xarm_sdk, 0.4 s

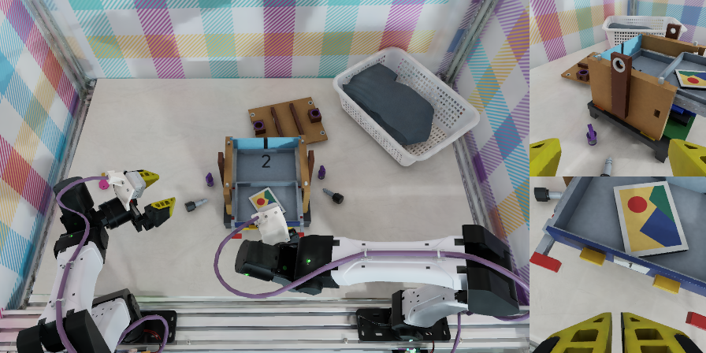R 148 -10 158, 62 23 -75, 38 -92 4, 5. L 260 226 189, 59 -78 -20, -80 -60 1, 69. Camera -159 -6 967, 50 1 -87, -1 -100 -1
right.set_servo_cartesian([147.7, -10.5, 158.2, 177.1, -41.2, 24.5])
right.set_gripper_position(48)
left.set_servo_cartesian([259.7, 226.3, 189.2, 177.4, -78.3, -50.5])
left.set_gripper_position(628)

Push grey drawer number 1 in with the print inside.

right.set_servo_cartesian([183.6, -5.8, 136.2, 180.2, -49.6, 15.9])
right.set_gripper_position(52)
left.set_servo_cartesian([259.2, 226.1, 191.4, 177.6, -78.3, -50.7])
left.set_gripper_position(634)
